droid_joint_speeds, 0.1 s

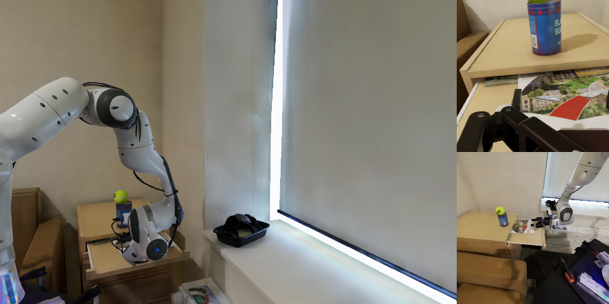R joints -18 52 2 -120 107 105 12, 570 76 41, 57 80 -19, 80 -59 -10, 90. Camera -381 -818 529, 89 44 -12, 44 -90 1

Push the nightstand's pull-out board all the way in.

[-0.18, 0.05, -0.16, -0.07, -0.22, -0.21, -0.01, 0.00]
